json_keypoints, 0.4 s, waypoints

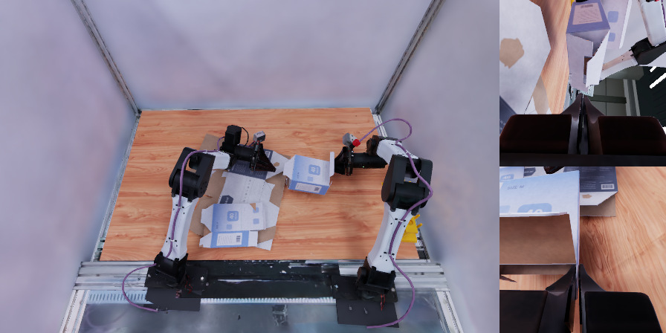R 418 -216 71, 11 97 -23, 98 -14 -14, 2. L 396 -5 85, -15 -99 -8, 1 -8 100, 0. Camera -146 34 953, 53 5 -85, 6 -100 -2
{"right": {"points": [405.1, -331.5, 98.9, 407.0, -213.9, 72.4, 429.1, -217.1, 69.4]}, "left": {"points": [413.5, 113.6, 94.8, 395.6, -5.5, 95.3, 395.5, -3.9, 75.4]}}

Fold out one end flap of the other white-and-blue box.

{"right": {"points": [406.0, -331.6, 98.8, 409.4, -214.3, 72.0, 429.0, -217.1, 69.4]}, "left": {"points": [407.0, 68.9, 83.6, 388.7, -50.1, 83.4, 389.1, -48.4, 63.5]}}
